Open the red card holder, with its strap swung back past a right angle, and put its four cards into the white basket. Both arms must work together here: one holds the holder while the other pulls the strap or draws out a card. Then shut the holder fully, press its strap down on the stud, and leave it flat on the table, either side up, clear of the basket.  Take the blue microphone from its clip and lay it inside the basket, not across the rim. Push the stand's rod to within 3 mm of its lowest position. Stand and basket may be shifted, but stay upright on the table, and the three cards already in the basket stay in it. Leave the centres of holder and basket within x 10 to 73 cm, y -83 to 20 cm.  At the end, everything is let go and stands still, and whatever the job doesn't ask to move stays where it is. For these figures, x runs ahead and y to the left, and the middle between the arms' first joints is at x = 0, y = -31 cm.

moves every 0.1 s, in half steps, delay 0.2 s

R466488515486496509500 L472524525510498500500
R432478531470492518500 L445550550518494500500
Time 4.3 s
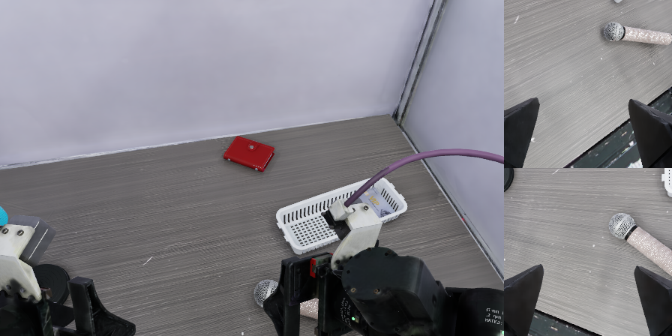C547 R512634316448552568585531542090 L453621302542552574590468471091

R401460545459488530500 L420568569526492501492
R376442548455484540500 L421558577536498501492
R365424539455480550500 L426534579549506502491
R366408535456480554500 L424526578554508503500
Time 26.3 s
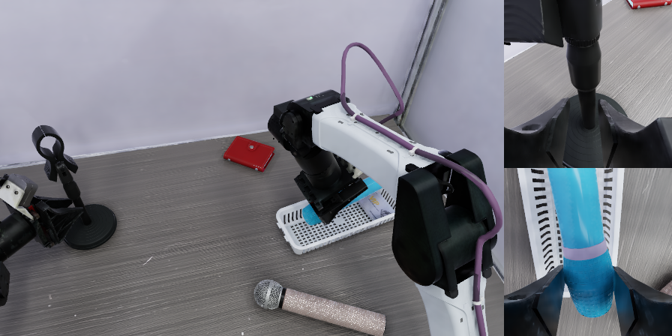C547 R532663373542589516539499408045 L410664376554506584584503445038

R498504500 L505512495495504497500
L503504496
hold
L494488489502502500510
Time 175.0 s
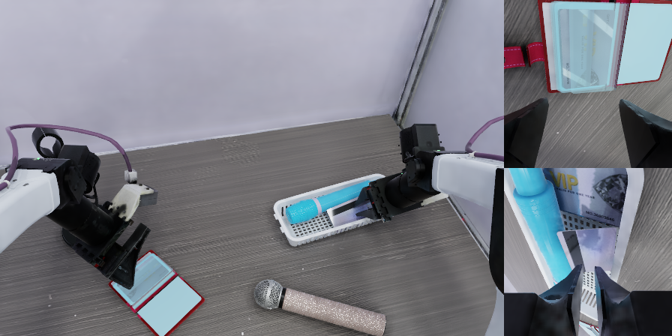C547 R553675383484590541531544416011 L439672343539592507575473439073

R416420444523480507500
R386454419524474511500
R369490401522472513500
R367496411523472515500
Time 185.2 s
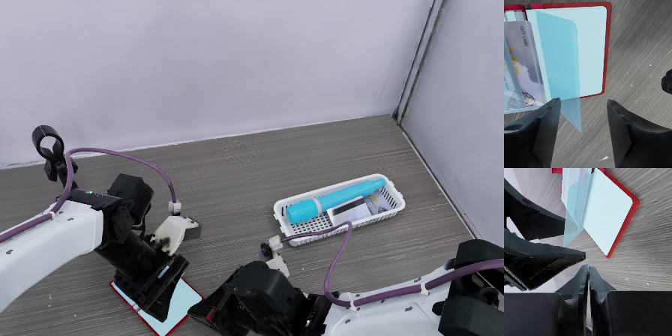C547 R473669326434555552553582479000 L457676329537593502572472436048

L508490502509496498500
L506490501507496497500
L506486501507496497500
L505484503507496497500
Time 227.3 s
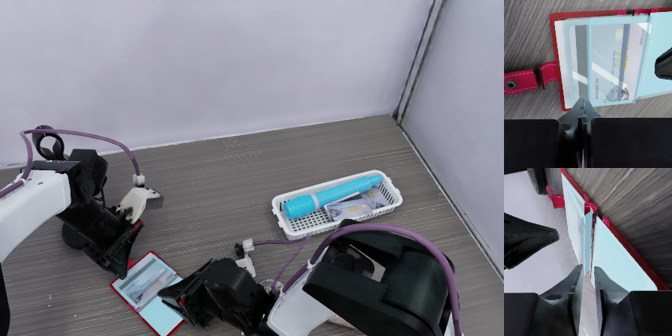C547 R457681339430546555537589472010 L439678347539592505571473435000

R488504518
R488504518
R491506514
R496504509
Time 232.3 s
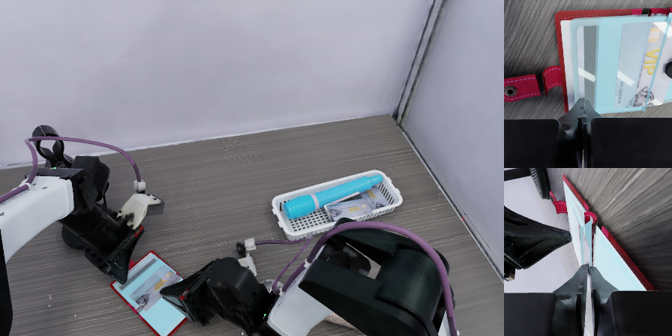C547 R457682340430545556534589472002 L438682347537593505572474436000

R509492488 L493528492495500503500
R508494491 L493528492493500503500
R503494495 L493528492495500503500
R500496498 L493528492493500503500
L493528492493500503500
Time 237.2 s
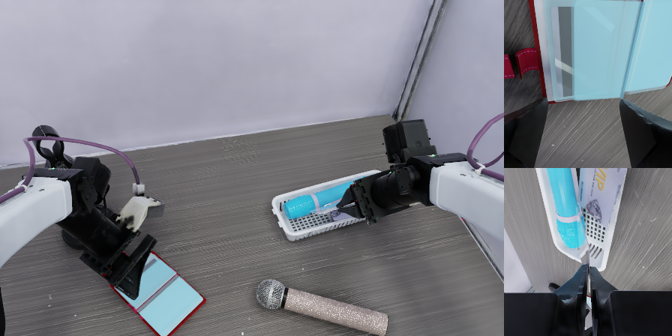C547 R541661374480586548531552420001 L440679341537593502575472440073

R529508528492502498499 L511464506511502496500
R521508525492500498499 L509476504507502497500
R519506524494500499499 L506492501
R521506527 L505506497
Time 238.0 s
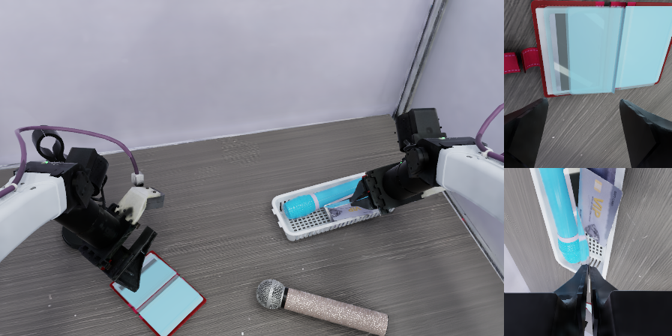C547 R548661378484589544530546417001 L441673343538592508574475438073

R509508516 L500508498
R507506518 L500508498
R508506520 L498508498
R508506520 L498508498
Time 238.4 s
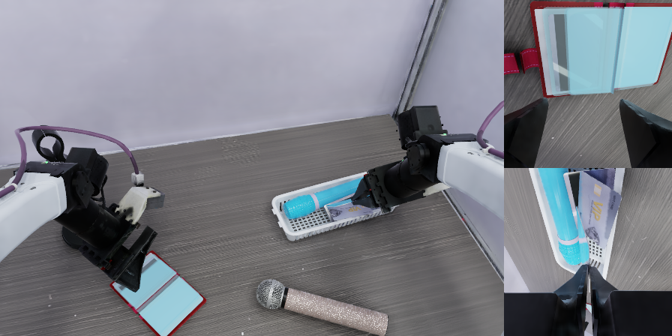C547 R549661378485589543530545416001 L442673343538592507574474438073

R507506516 L500508498
R503504507
hold
R497496504
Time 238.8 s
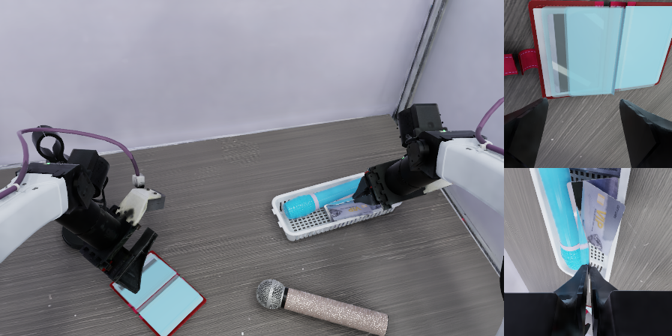C547 R550662380485590542530544416001 L442674342538592506574474438073

R498498502
hold
hold
hold
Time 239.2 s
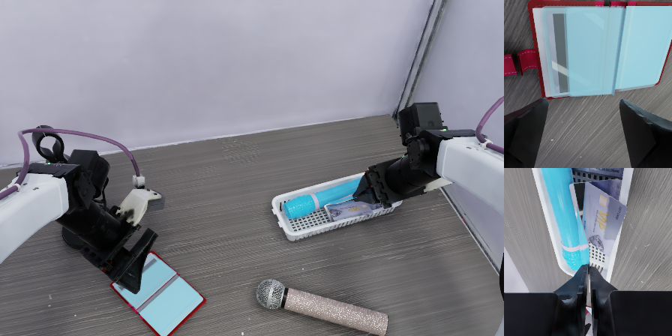C547 R550662381485589542530545416001 L442674342538592506574473438073

R473504492494500499499
R446506487490500498499
R428506485487500495499
R422504484487502495499
R440504485487506495499
R471504490489510496499
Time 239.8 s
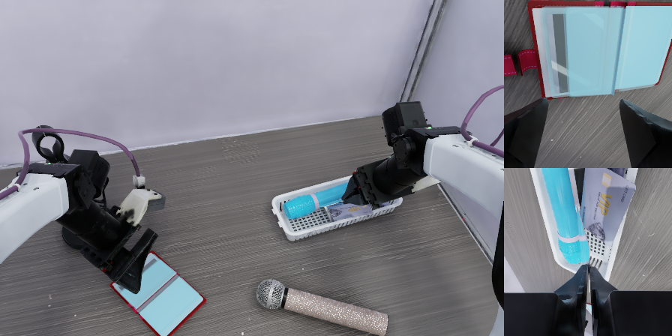C547 R542662379484591539533542415001 L442674342538592506574473438073

R482504490491510496499
R483504492491508494499
R479504492493508494499
R475504493493506494499
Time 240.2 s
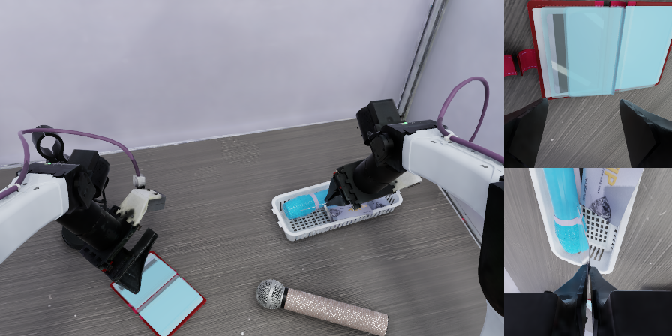C547 R536663378485593534534537414001 L442674342538592506574473438073

R477504491495506497499
R483504492495506497499
R485502495495506497499
R485502495495506495499
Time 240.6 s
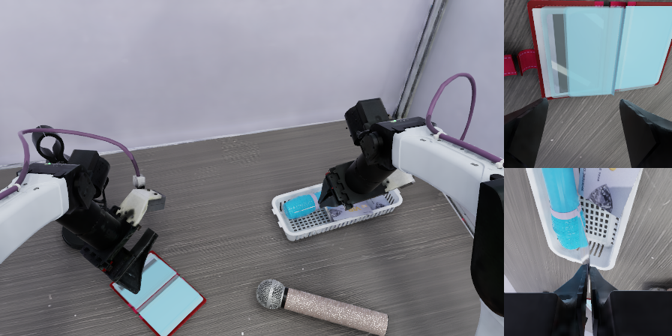C547 R532663377486594532534535413001 L442674342538592506574473438073

R489502496497506495499
R493502494497506495499
R499502496498506498499
R501502496498506498499
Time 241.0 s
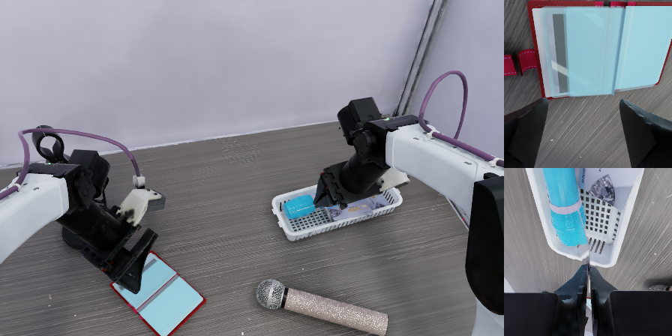C547 R530663377487594531534533412001 L442674342538592506574473438073

hold
hold
hold
hold
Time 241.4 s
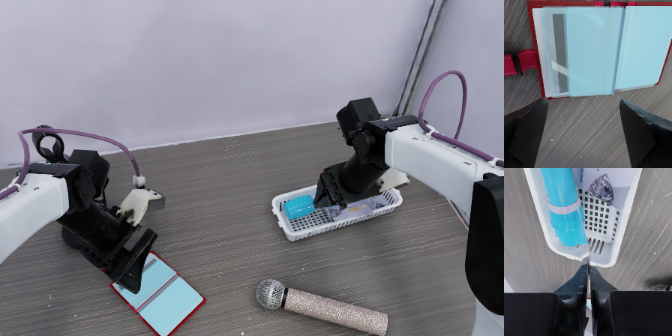C547 R530663377488594530533533411001 L442674342538592506574473438073

hold
hold
hold
hold
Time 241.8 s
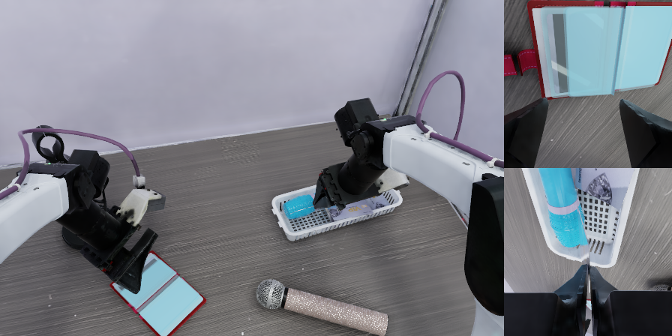C547 R530663377489595530532532411001 L442674342538592506574473438073

R494520499
R488540498
R486554497
R488568498
R493564503
R494554509
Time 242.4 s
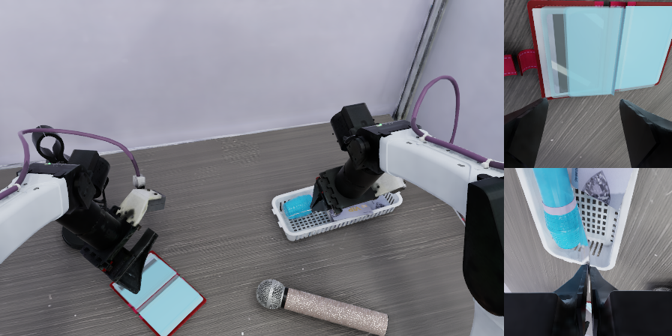C547 R529666376489595530532532411001 L442674342538592506574473438073

R496536511
R496526509
R497520505502502500514
R500518502500500500506
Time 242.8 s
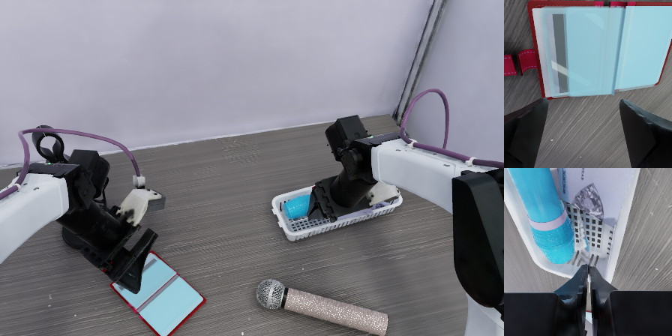C547 R528672377489595530532532411001 L442674342538592506574473438073

R500520498498500500505
R501520496
R501520496
R501516496
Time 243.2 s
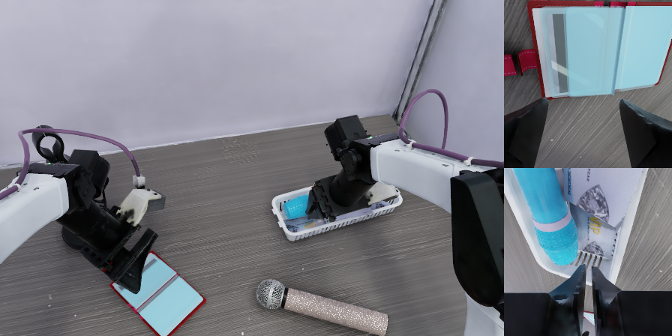C547 R528673377489595531532533411005 L442674342538592506574473438073

R501512496
R500494498
R500478500
R500450498
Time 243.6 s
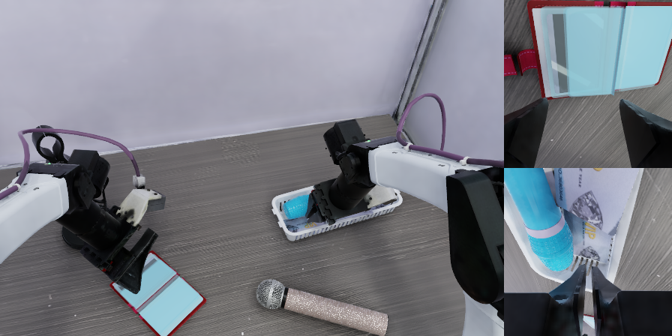C547 R528675377489595530532531411005 L442674342538592506574473438073

R501422496
R500420500
R499426504506500501500
R500442500506500501500
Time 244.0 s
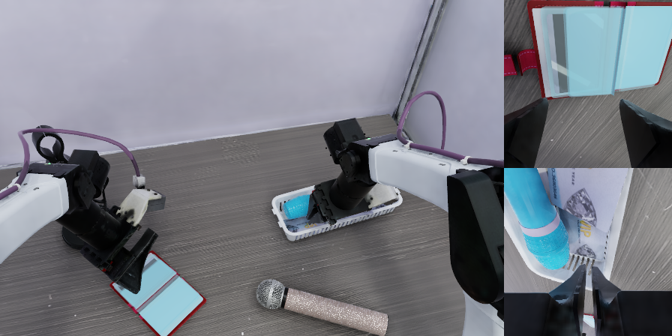C547 R528673376490596527532529410005 L442674342538592506574473438073

R500450500506500501500
R499450504508500502500
R499450506510500502500
R496452509509500504500
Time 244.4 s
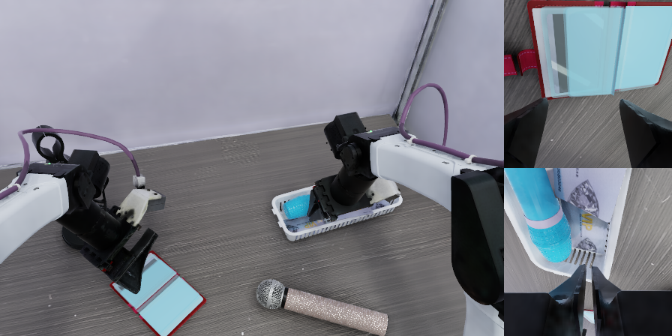C547 R528671375491596526532528409005 L442674342538592506574473438073

R496464509507500504500
R497484505
R500504498
R501512494
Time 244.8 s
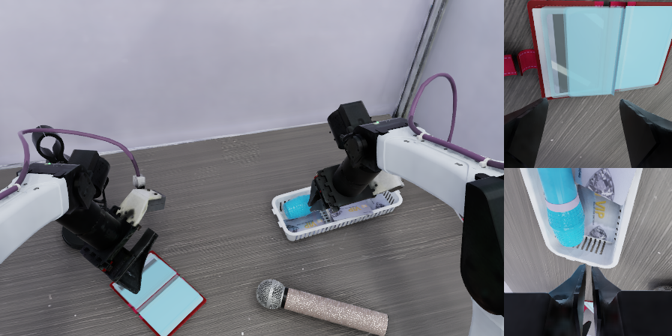C547 R528664377489594531532533411005 L442674342538592506574473438073

R501512496
R500510498
R500510498
R500510498
R500510498
R500510498
R500510498
R500510498
R498510498
R498510498
R498510498
R500510498
R500508498
R500504498
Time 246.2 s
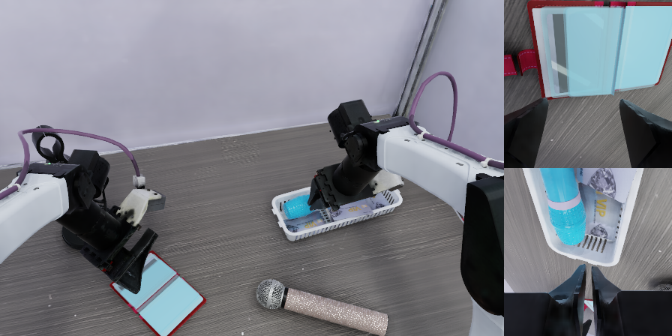C547 R528664377489595530532532411005 L442674342538592506574473438073

hold
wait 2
R528502502519500506500
R555506501536500512500
R578502500552500517500
